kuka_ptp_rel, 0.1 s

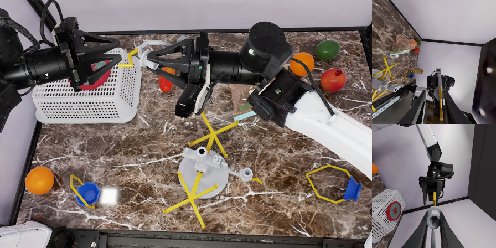R joints 51 112 105 19 -43 -72, 299 94 435, -1 99 15, 19 -15 97, 21. L joints -17 78 91 -31 44 -83, 329 174 429, 44 -87 -23, 21 -15 97, 33. Camera -6 -5 850, 41 8 -91, 4 -100 -7

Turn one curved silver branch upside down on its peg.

R: PTP_REL {A1 0.02, A2 0.04, A3 0.03, A4 -0.12, A5 0.05, A6 -0.02}
R: GRIP(0.0)
L: GRIP(34.3)
